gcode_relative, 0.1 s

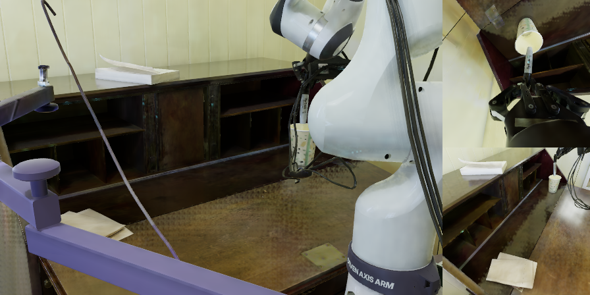R 619 -413 225, 64 -28 -72, 42 91 1, 20. Camera -390 557 468, 79 -53 -30, -55 -83 0

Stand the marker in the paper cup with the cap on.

G91 G1 X-0.9 Y0.9 Z-8.7 A0.0 B0.0 C0.0 S0.2
